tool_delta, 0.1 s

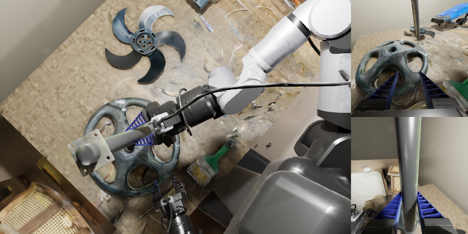R -121 733 12, -88 19 -43, -45 -7 89, 37. L -45 1041 -139, -33 40 85, 93 0 36, 60. Camera 1166, 0 100 9, 100 0 0

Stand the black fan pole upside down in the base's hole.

R513497524498507502463 L500500500500500500502
